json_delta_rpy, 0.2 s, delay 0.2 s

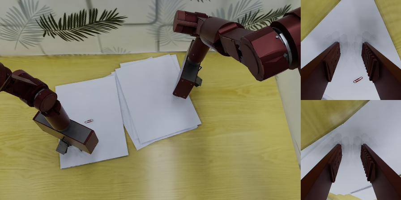R 541 -130 36, -4 20 -98, -94 33 11, 28. L 360 198 35, 0 0 -100, 47 88 0, 30. Camera 62 -17 893, 46 -2 -89, -4 -100 0

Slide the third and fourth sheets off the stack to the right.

{"right": {"position": {"x": -0.5, "y": -4.5, "z": 0.6}, "rotation": {"roll": -1.1, "pitch": 0.8, "yaw": -7.6}, "grip": 0.31}, "left": {"position": {"x": -3.8, "y": -9.0, "z": 0.3}, "rotation": {"roll": 0.0, "pitch": 0.0, "yaw": -5.5}}}
